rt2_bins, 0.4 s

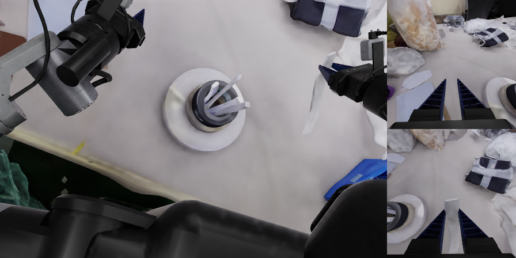R 508 -209 239, 59 34 -73, 55 -83 5, 31. L 458 278 221, 87 -24 -44, -27 -96 0, 30. Camera 93 230 849, 22 -23 -95, 27 -92 29

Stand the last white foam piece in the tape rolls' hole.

0 120 153 174 152 86 160 195 128 128 128 128 128 128 180
